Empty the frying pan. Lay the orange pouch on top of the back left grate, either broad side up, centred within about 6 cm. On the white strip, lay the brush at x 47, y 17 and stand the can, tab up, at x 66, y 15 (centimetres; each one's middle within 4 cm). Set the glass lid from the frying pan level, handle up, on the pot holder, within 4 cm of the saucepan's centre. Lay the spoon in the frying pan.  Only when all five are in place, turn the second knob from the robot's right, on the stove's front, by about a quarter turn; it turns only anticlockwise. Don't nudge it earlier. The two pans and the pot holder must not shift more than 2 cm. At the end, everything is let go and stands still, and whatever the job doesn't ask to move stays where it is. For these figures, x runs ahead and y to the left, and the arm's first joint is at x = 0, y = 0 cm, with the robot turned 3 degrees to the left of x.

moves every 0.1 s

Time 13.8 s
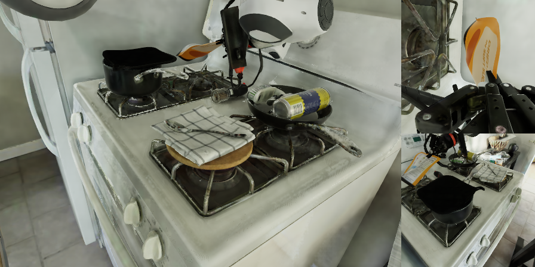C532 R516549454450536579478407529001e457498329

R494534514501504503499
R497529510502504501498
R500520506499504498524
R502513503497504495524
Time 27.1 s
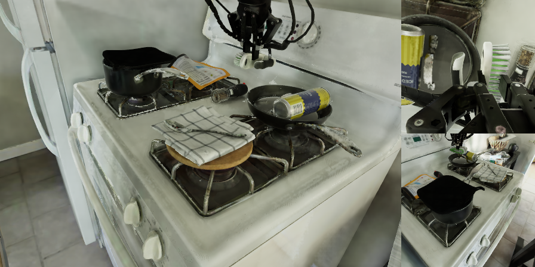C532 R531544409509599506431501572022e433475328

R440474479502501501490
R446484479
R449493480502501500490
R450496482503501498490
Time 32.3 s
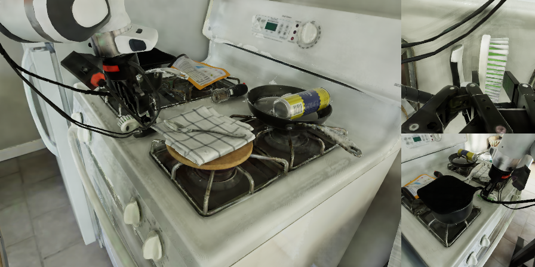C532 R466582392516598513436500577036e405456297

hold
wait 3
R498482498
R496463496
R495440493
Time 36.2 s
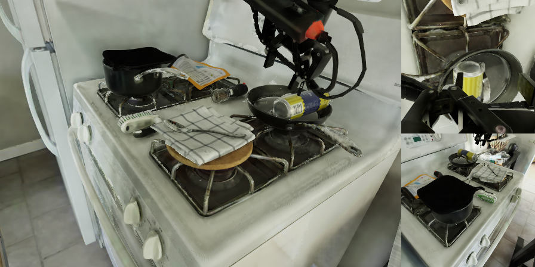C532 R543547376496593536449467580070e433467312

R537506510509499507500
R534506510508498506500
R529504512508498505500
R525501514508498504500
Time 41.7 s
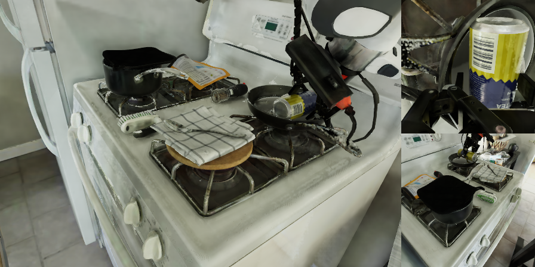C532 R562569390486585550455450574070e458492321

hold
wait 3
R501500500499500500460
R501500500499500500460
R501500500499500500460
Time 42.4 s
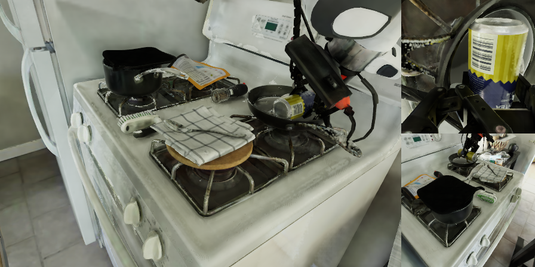C532 R561569390486585550455449574056e458492321

R501500499499500500460
R501500499499500500460
R501500499499500500460
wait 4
R500476498
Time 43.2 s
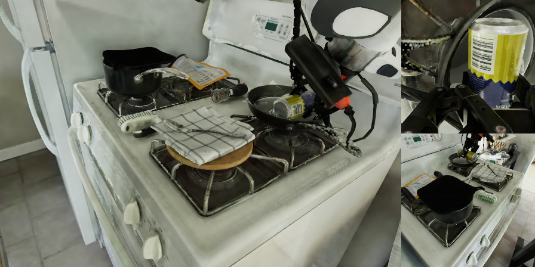C532 R562569390486586550455450574056e458492321

R498452498
R498454498
R496462498
R496477498
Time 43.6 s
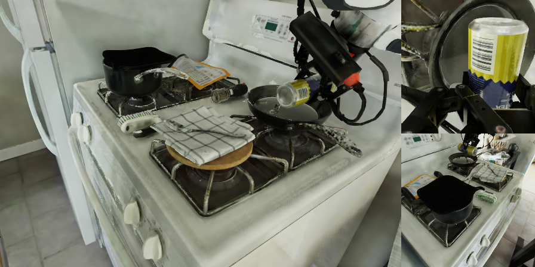C532 R562559390487586549454451574056e457490320

R496489498
R496494499
R496495499
R497494499
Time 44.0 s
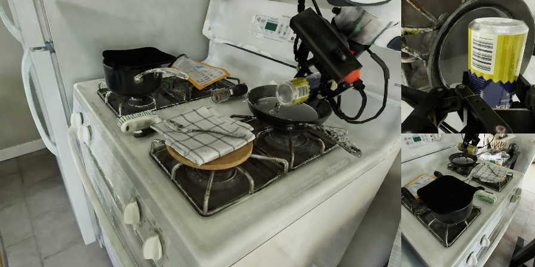C532 R561558389486586549455451574056e457490320

R498494500
R499495500
R499496500
R499498500
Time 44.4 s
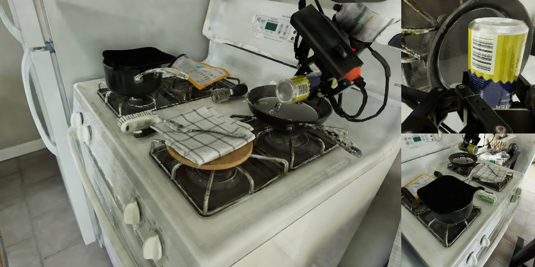C532 R561557389486586549455450574056e457490320

R500499501
hold
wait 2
R484487505
R469473508499501499490
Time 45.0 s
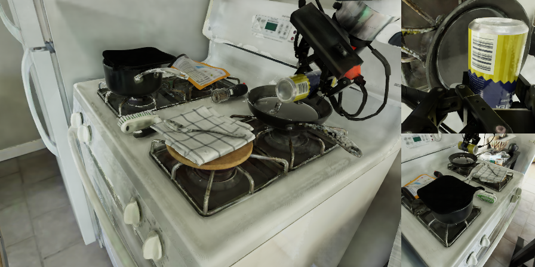C532 R560556390486586549455450574056e455488320

R456472514495503498490
R449477518491505496490
R450487518490506495490
R450498518489507494490
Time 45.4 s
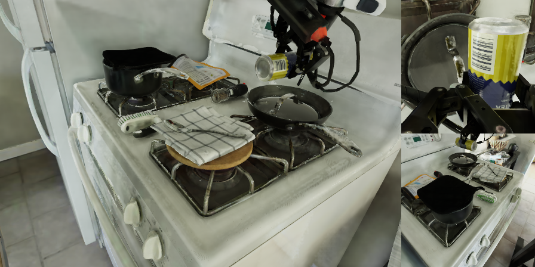C532 R548547397489590543457457579056e445479321

R452505516488508493490
R454508514487509492490
R467506508491506494490
R467504509491506494490
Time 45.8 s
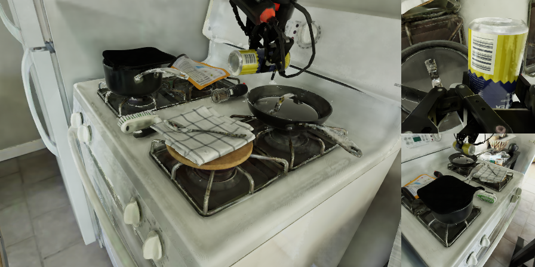C532 R535548403496595532461469587056e434472322

R468503508490507493490
R465503512488508492490
R459503518488507491490
R457503521488507491490
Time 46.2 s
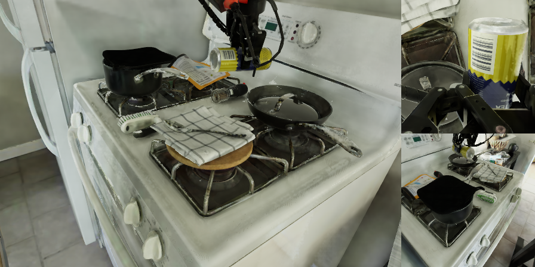C532 R524549408502598520467482593056e427469323

R458503520488507491490
R461510517490507492490
R464517514491506492490
R474519509493504494490
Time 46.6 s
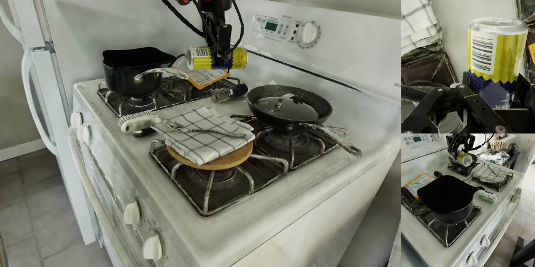C532 R511552414509599507473495596056e422467324

R481528505495502495490
R487535502498501496490
R490539500499500496490
R491545499499499496490
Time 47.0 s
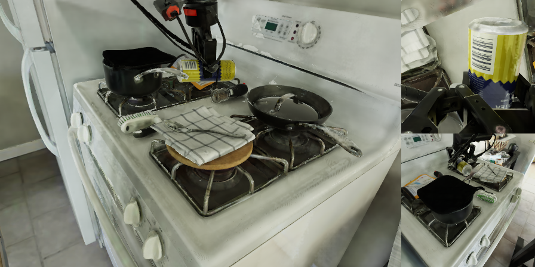C532 R506561414510599503476499597056e420467326

R491545500500499496490
R492543502500498496490
R493534503501498497490
R494528503501498497490
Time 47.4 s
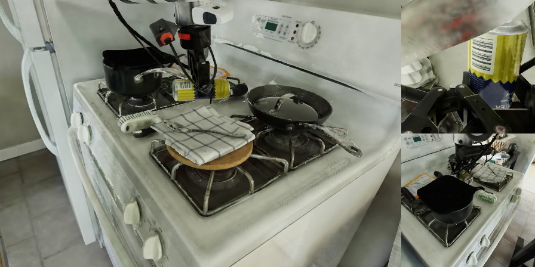C532 R503573413511599502476500597056e420468327

R495522503501498497490
R496519503501498497490
R496516504501498497490
R497514504501498497490
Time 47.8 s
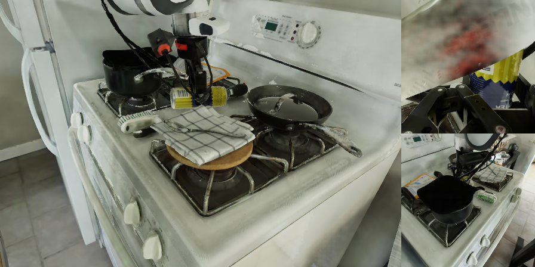C532 R501578413511599502476500597056e420469328

R497513504501498497490
R499510504501498497490
R499510505501498497490
R500511505501498497490
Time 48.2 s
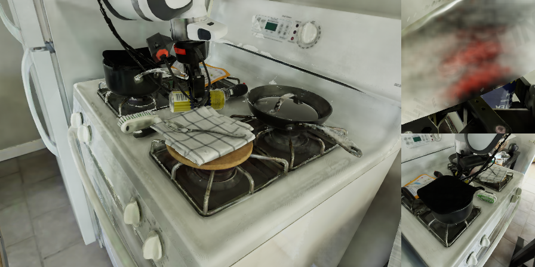C532 R501581413511599502477500597056e420469328

R500512505501498497490
R500510505501498497490
R501507505501498497490
R501505505501498498490
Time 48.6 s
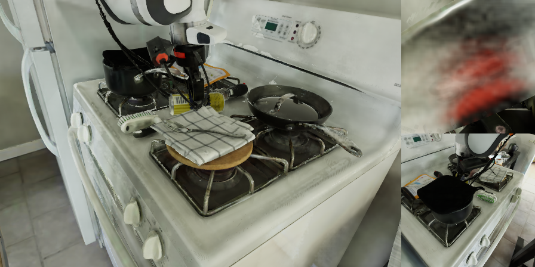C532 R501582413511599502477500597056e420469329

R501503505501498498490
R501503505501498498490
R501503505501498498490
R501503504501498498490
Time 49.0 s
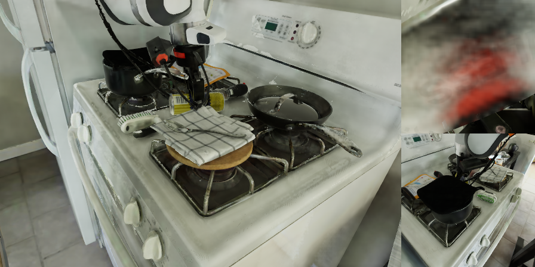C532 R501582413512599503476500597056e420470329

R500503502
R500502500
hold
hold
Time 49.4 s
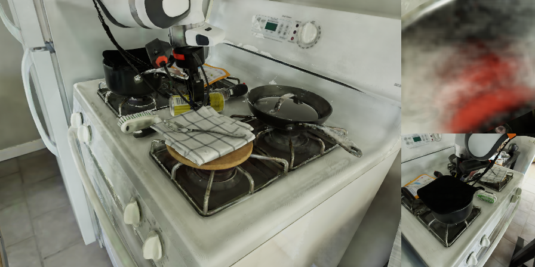C532 R501583414513599504475500597056e420470330

hold
hold
R500499499500499500518
R500499499500500500518
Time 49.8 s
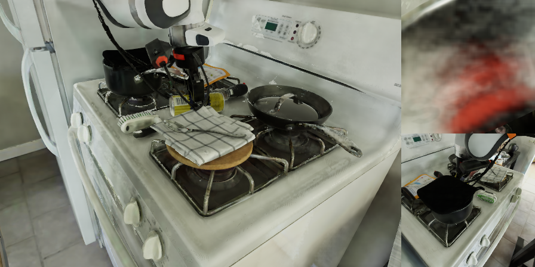C532 R501583414513599504475500597060e420470330

R500499499500500500518
R499500499499500500511
hold
R499502498
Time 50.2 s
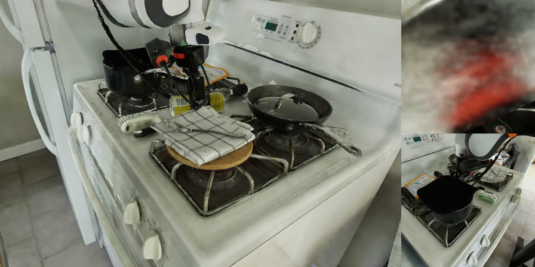C532 R501583414514599504475500597074e420470329

R499502498
R499502498
R499502498
R499501498
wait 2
R502501500498500508500
R505500501496500515500
R509499505496500521500
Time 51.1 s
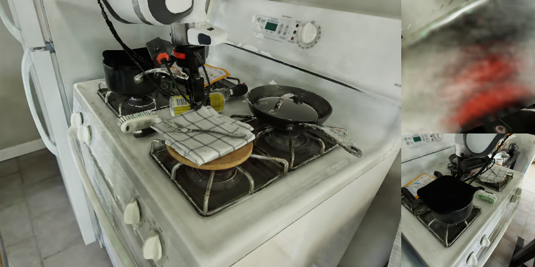C532 R500583411506600499475502597074e422471330

R514500511496500523500
R516503515497499524500
R516506518497499525500
R513508520499499518500
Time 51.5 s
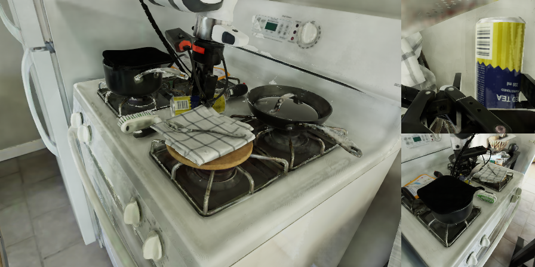C532 R502581410484598493476503597074e430478335

R513508521499499519500
R510507520499499521500
R509505520500499517500
R513505519500499518500
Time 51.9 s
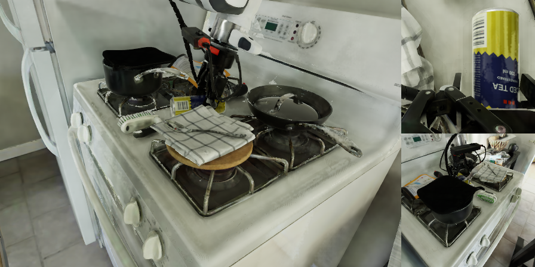C532 R503582411467594487476505597074e440491341

R513505518500499520500
R511505518501499516500
R512507518503500511500
R510506518504500506500
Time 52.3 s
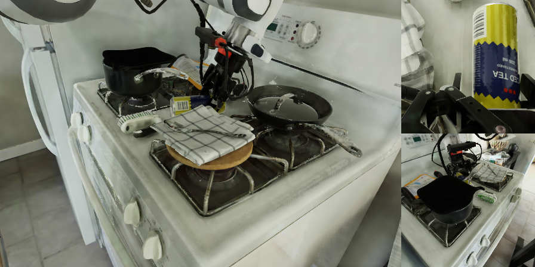C532 R505582411455588484474505596074e450506344

R506504516505501503500
R502501515505501502500e509520501
R500499513504502502500
R501498510504502502500
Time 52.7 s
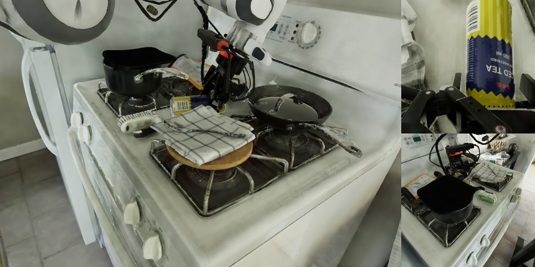C532 R506584414453587485474503596074e452512344

R504497507503501501500
R504497504
R503497503e501500499
R500498502
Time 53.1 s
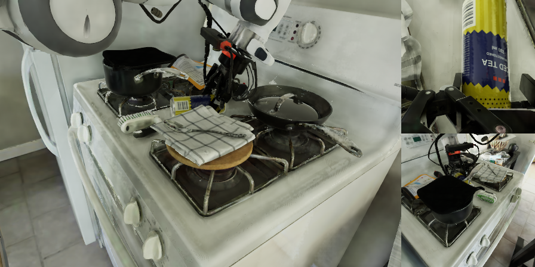C532 R507583415452587488475499597074e454515344

Re497494500
hold
R499501498
R499501498
R499501498
R499501498
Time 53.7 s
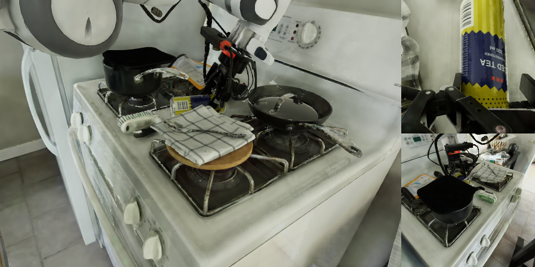C532 R507583416452587488475499597074e454515344

hold
hold
hold
hold
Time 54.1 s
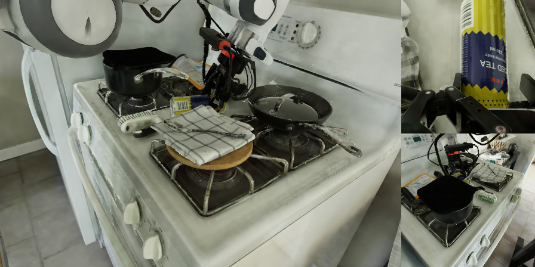C532 R506583415452587487474500597074e453515344

hold
R501498499
R501498500
R501498500
R501498500
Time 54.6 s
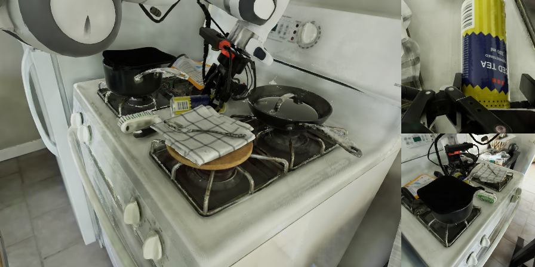C532 R506583415452587487474500597074e453515344

hold
hold
hold
R501501500
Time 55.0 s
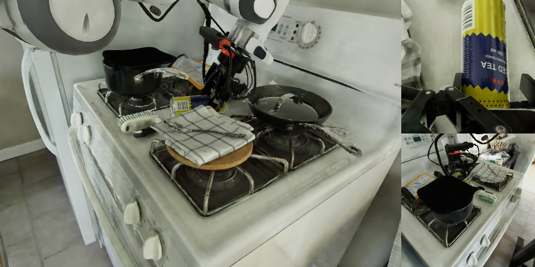C532 R506583415452587487474500597074e453514344

R501501500
hold
hold
hold
R501500500500500500460
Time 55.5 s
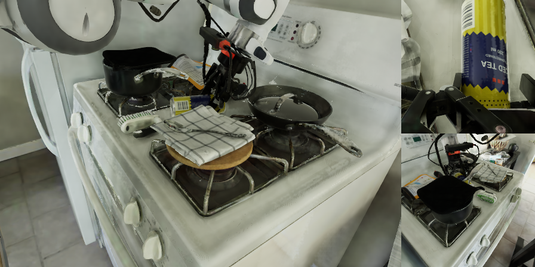C532 R506583415453587487475500597072e453514344

R501500500500500500460
R500500500500500500460e499497500
R500500501501500500460e499497500
R500500501501500500460
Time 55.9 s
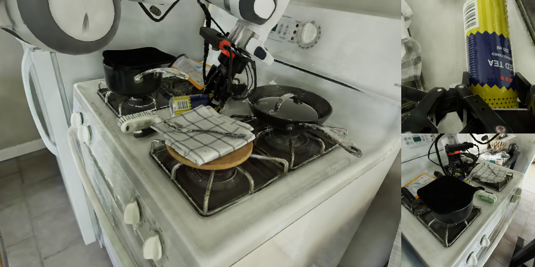C532 R507583415453587487475501597057e453514344

R500500501501500500460
R500500501501500500460
hold
hold
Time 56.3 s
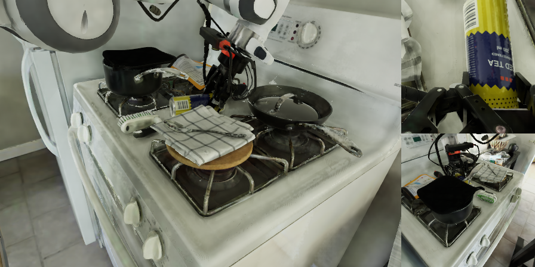C532 R507583415453587487475501597057e453513344

hold
hold
R499486501506495498490
R500472502512490495490
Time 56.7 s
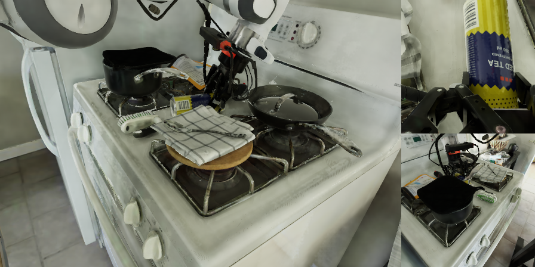C532 R508583416455589489472498596057e452510343

R498465501516487492490
R494460498517485492490
R489463495517484492490
R487468493517484492490
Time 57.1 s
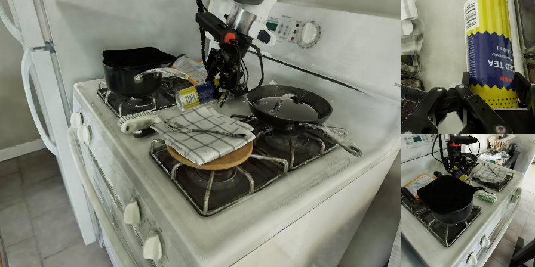C532 R510575418464593499460485590057e446496340

R487475493517483492490
R487479495517483492490
R487481498517483492490
R487482501518483492490
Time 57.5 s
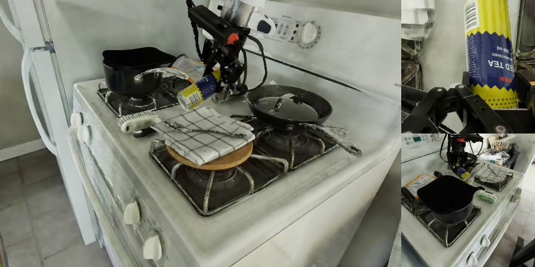C532 R510569417474596512442474577057e438481332

R488481504519483492490
R489480505520483491490
R491480505520483491490
R492480504520483491490
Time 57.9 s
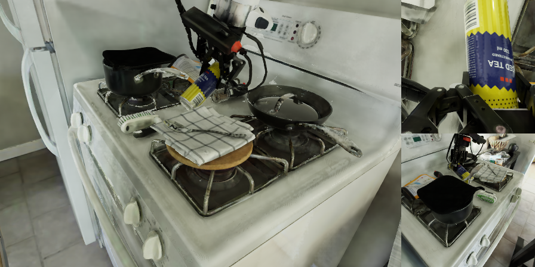C532 R510566418480594526427468561057e433474326

R493481504520483491490
R494481504520483491490
R495482505521483491490
R496482505521482490490
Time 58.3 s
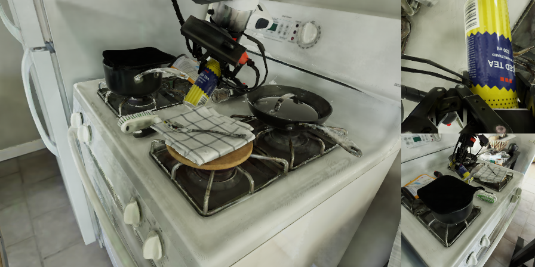C532 R509564418483589541416465541057e431469320

R497483505521482490490
R498483505520483490490
R498484506520483490490
R499484506520483489490
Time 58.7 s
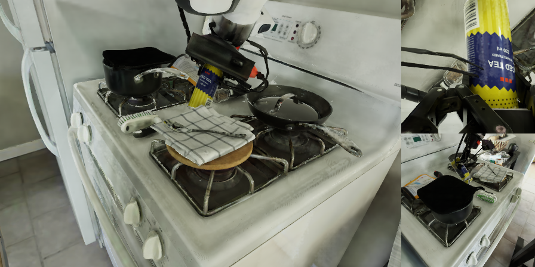C532 R509563417483582555408467519057e430467316

R500485506521482489490
R501485506521482489490
R502485506521482489490
R501485507521482489490
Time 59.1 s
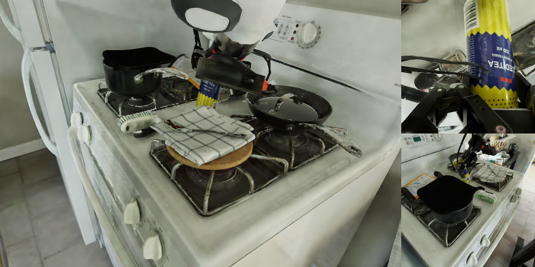C532 R510563415482572567403476499057e431466314

R500484508522482490490
R500484508522481491490
R501485509521482491490
R503487510521482491490
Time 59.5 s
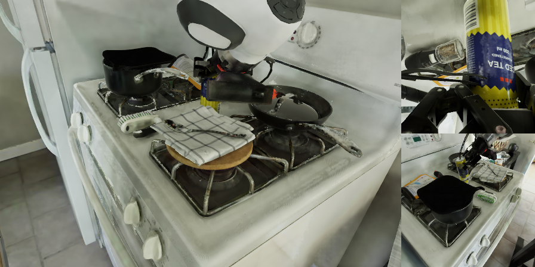C532 R510563413477561576403488480057e433467312

R503490512519484492490
R503491513517485494490
R503493515513489496490
R504496516509492498490
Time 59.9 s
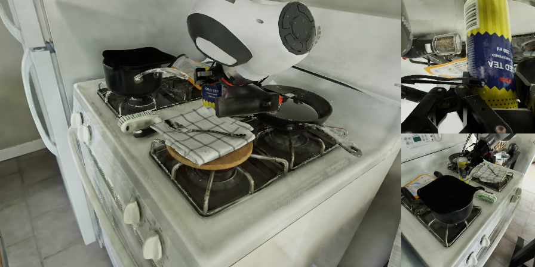C532 R510564412473553580405498469057e436468311

R504498517507494499490
R504501517505495500490
R504501516505496500490
R504501516504496500490
